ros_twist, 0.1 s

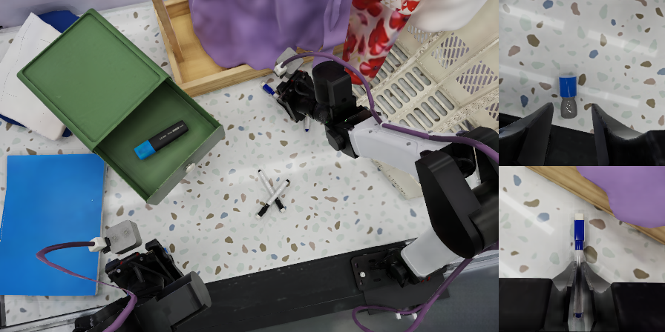R 430 -136 19, 68 48 -56, 58 -81 1, 8. L 118 190 95, 58 14 -80, 27 -96 3, 44. Camera 147 -4 758, 18 -3 -98, -21 -98 0

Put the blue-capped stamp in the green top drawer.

right_twist: {linear: {x: 0.000, y: 0.000, z: 0.000}, angular: {x: 0.00, y: 0.00, z: 0.00}}
right_gripper: {position: 0.000}
left_twist: {linear: {x: -0.008, y: 0.010, z: -0.031}, angular: {x: 0.04, y: -0.03, z: 0.00}}
left_gripper: {position: 0.044}
